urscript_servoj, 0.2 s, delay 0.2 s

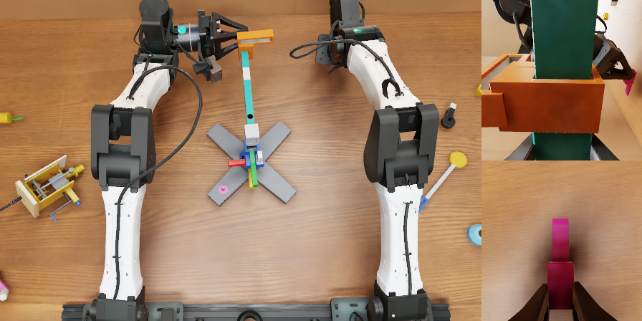R joints 5 147 126 -41 7 13, 610 -211 45, 50 -7 -86, -13 -99 0, 17. L joints -6 151 118 31 81 92, 568 19 180, 5 -100 0, -1 0 -100, 30. Camera 21 36 913, 34 -1 -94, -2 -100 0
servoj([0.0956, 2.5705, 2.2002, -0.7170, 0.1162, 0.2314]) # right
rq_move(210) # right
servoj([-0.1069, 2.6401, 2.0557, 0.5420, 1.4066, 1.6060]) # left
rq_move(176) # left

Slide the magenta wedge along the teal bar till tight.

servoj([0.0956, 2.5705, 2.1969, -0.7170, 0.1162, 0.2314]) # right
rq_move(255) # right
servoj([-0.1036, 2.5997, 1.9423, 0.7156, 1.3928, 1.5320]) # left
rq_move(255) # left
